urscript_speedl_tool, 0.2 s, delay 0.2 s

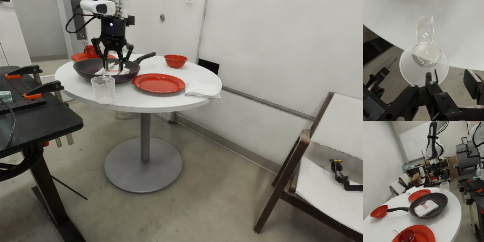R -223 205 652, -9 100 0, 99 8 12, 42. Camera 336, 6 52 85, 99 -11 0

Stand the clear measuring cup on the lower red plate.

speedl(in_tool([0.002, 0.012, 0.056, 0.00, 0.01, 0.01]), a=5)
rq_move(135)
